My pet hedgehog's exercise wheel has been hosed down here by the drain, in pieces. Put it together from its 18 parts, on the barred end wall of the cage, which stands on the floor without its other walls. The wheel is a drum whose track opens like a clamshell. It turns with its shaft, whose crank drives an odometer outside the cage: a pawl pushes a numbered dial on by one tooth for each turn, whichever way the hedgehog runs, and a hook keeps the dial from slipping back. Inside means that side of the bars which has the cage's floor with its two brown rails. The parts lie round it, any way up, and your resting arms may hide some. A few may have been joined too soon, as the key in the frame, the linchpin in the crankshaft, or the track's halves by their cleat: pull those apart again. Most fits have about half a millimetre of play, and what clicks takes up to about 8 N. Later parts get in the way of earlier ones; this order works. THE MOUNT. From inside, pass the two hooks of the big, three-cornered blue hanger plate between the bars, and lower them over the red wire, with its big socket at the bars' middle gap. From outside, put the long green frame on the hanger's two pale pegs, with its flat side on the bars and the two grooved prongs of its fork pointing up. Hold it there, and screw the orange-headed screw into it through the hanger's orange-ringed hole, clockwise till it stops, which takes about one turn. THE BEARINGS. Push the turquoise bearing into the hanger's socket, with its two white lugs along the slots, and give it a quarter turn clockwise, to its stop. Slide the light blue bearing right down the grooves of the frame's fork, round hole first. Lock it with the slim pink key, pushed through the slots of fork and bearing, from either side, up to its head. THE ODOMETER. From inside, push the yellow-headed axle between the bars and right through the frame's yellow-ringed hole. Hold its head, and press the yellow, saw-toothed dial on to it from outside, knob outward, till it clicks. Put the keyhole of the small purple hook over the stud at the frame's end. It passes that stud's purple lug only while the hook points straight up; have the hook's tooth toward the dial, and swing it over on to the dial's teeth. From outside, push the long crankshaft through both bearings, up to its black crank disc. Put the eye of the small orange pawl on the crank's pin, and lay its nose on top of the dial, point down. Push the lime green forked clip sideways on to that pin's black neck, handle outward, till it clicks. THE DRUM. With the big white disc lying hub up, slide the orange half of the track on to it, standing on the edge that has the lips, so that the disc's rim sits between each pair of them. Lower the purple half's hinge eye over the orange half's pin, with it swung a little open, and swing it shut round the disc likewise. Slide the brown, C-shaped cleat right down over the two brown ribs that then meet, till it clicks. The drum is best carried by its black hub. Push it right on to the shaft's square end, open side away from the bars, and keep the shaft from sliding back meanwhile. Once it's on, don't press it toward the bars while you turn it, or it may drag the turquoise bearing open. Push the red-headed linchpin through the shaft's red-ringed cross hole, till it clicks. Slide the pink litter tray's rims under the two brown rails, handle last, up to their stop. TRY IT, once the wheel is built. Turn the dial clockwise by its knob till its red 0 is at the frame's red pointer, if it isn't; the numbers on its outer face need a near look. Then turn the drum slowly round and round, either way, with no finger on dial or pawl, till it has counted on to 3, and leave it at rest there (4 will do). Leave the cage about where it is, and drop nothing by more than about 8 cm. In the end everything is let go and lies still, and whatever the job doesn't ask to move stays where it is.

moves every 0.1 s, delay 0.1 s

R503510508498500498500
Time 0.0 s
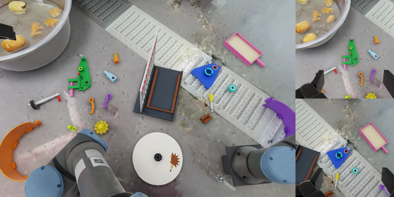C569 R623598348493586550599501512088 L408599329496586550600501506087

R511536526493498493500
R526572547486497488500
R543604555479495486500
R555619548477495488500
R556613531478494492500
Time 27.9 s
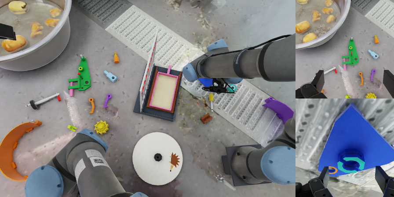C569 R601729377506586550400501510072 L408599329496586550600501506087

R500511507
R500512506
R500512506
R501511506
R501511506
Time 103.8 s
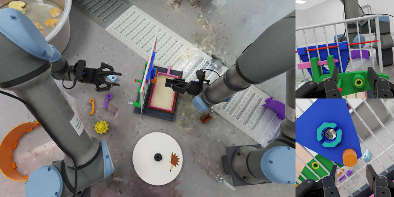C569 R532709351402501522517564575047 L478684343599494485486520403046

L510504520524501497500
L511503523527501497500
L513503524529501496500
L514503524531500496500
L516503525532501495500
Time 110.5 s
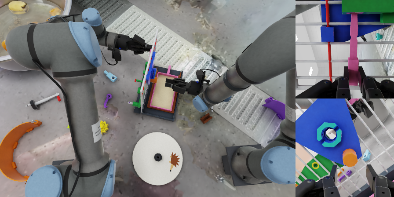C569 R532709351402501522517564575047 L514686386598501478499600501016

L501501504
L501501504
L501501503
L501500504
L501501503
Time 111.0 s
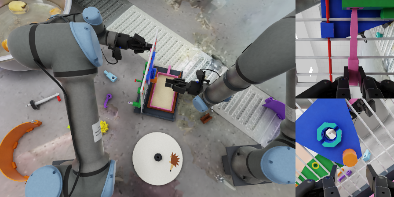C569 R532709351402501522517564575047 L515686387598501478499600501016

L501501504
L501501503
L501500504
L501500504
L501501504
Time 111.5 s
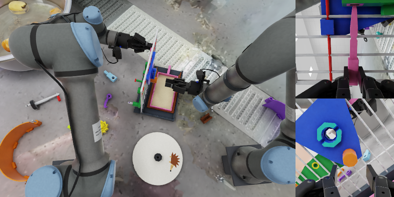C569 R532709351402501522517564575047 L515686388598501478499600501016

L501501504
L501501502
hold
hold
hold
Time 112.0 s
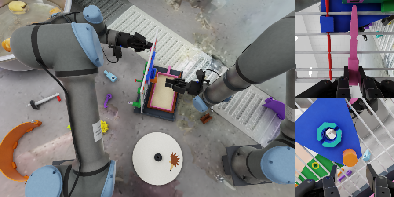C569 R532709351402501522517564575047 L515686389597501478499600501016

hold
L499501501503502500490
L497505502511507501490
L492512506523515503490
L485521512533522507490
L477531522540526511490
L471538533542527515490
L467540545542525517490
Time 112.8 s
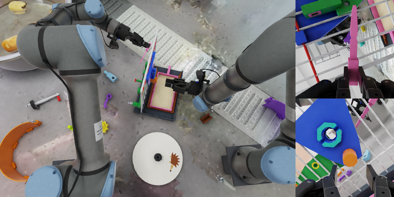C569 R532709351402501522517564575047 L508696396584530455495587549016

L466536553538521518490
L470527550531516516490
L479516537520510511490
L490506517509504505490
L497501505
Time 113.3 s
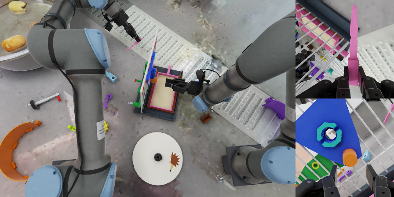C569 R532709351402501522517564575047 L496707414564565458495558582016

hold
L500498501
L500498501
L500498501
hold
L499503502501501502490
L496514504504503506490
L492529509509507512490
L489544515513509517490
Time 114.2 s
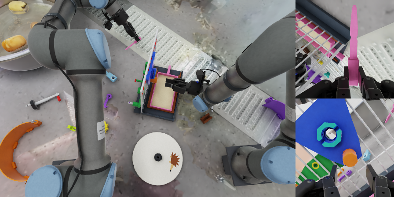C569 R532709351402501522517564575047 L495711416558571460494553585016

L485552523516510522490
L482553532519509525490
L481548539521508526490
L482540544522506525490
L483531545522504523490
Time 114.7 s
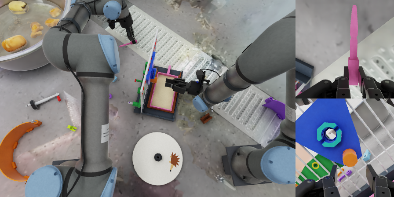C569 R532709351402501522517564575047 L487732431522595479492523597016

L486521541520502520490
L490513532516501516490
L494509519509500510490
L498505508504500505490
L499503502
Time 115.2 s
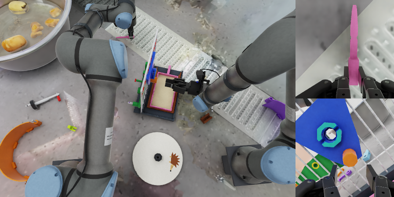C569 R532709351402501522517564575047 L482737444500600501491499600016

L501502499
L500502499
L500502499
L500502499
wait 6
L500502500
L500504500
L500505500
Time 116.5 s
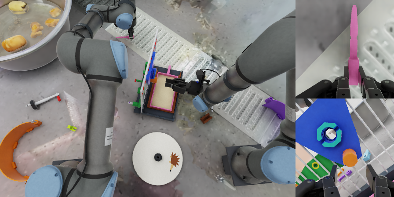C569 R532709351402501522517564575047 L482739444499600500491499600016

L500505500
L500503500
L500502501
L500502500
L500503500
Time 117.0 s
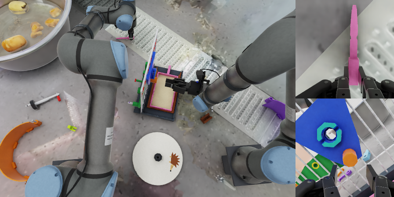C569 R532709351402501522517564575047 L482740444499600500491500600016

L500502500
L500503500
L501503500
L501503500
L500502501
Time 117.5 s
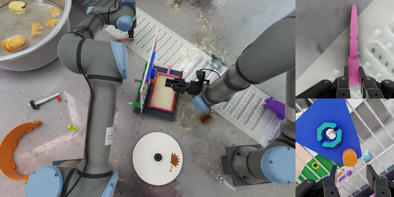C569 R532709351402501522517564575047 L482742443499600500491500600016

L500501501
L500502501
hold
L499502501
L499501501
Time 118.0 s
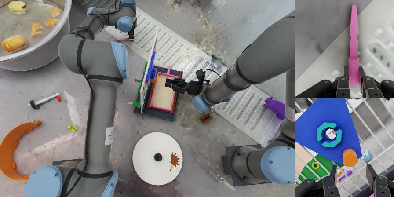C569 R532709351402501522517564575047 L482743443499600500491500600016

L500502501
hold
hold
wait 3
L499501500500500500515
L499501500500500500515
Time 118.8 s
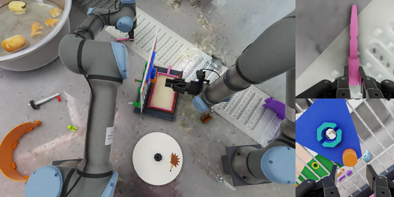C569 R532709351402501522517564575047 L482743444499600501491499600016

L499501500500500500515
L499500500500500500507
hold
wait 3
L500483501
L500455501
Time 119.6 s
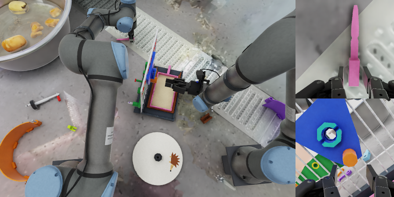C569 R532709351402501522517564575047 L482743443499600501491499600031

L500442500
L500460500
L500486500
hold
hold
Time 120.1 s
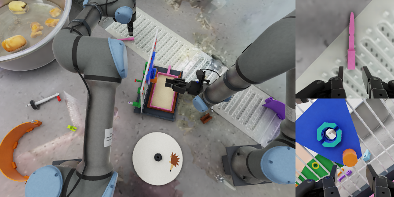C569 R532709351402501522517564575047 L482728443499600501491499600031

hold
R501500501
R503502504501502498500
R506505508502504495500
R509507512503506491500
R514509514504507488500
R518510516505507485500
R523512516506508482500
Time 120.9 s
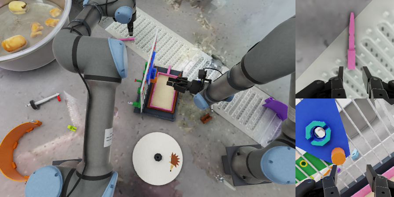C569 R537713355406514530532557575047 L482728444499600501491499600031

R527512515506507480500
R531513513506506478500
R535512510506504476500
R537511506506503475500
R539509501505501475500
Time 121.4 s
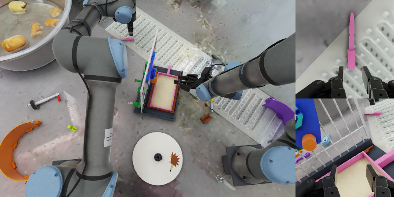C569 R551719360419542540555534576047 L482728444499600501491499600031

R540507498504500476500
R540504495503498476500
R538502493502497478500
R534500492501496481500
R529499492501496485500
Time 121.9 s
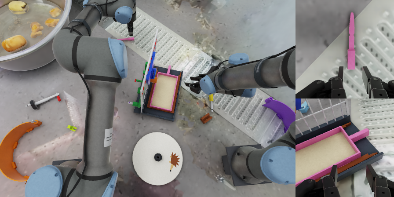C569 R568721358437566540561510579047 L482728444499600501491499600031

R522498494501497488500
R513498496501498492500
R505498499500499497500
hold
hold
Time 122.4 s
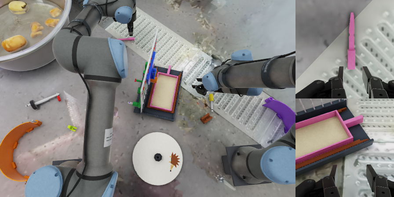C569 R574721356443573539559503581047 L482728444499600501491499600031

hold
hold
R503502501500500498500
R510506503500499494500
R522513506500498487500
R534518508499496480500
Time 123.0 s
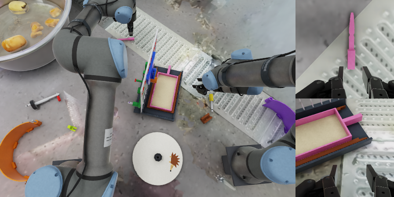C569 R577723357448576538558499582047 L482728444499600501491499600031

R545521507498494475500
R553520505496491471500
R560518502493488469500
R564512500491485467500
R566506497488483468500
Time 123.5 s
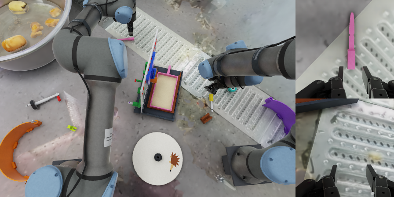C569 R601731359482595526540483590047 L482728444499600501491499600031

R565500495486482469500
R561494494484482472500
R554490494484482476500
R545488494486484481500
R534489496488488486500
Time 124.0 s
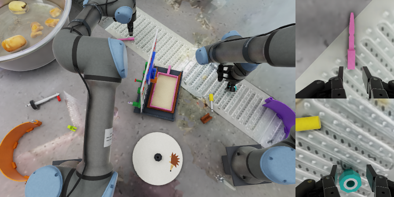C569 R627728357519598505507494600047 L482728444499600501491499600031

R521492497493492492500
R509497499496497497500
R503500499
hold
hold
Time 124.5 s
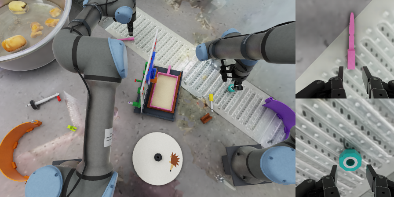C569 R632726356526597500501500600047 L482728444499600501491499600031

hold
hold
R501503500500500500519
R501505500500499500519
R502509500500499500519
R503511500500499500507
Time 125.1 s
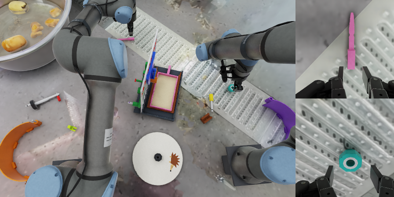C569 R632728356525597500500500600066 L482728444499600501491499600031

R504513499
R504513499
R504512499
R504511500
R503511500
